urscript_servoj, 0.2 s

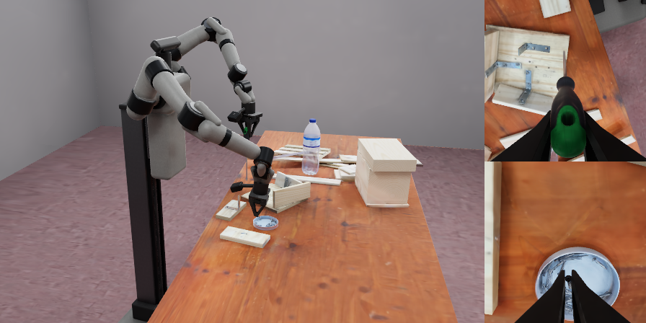R joints -59 23 -78 -61 -55 -57 -42, 412 -117 51, -13 -1 -99, -13 99 1, 5. L joints -121 49 -113 -122 35 26 -51, 294 118 283, 0 0 -100, -95 30 0, 24. Camera 923 -1647 847, -33 88 -34, 94 35 0
servoj([-1.0350, 0.4006, -1.3529, -1.0626, -0.9679, -1.0003, -0.7254]) # right
rq_move(240) # right
servoj([-2.1204, 0.8518, -1.9784, -2.1209, 0.6170, 0.4567, -0.8854]) # left
rq_move(186) # left

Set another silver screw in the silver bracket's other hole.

servoj([-1.0470, 0.3955, -1.3654, -1.0113, -0.7285, -0.9967, -0.8716]) # right
rq_move(255) # right
rq_move(217) # left
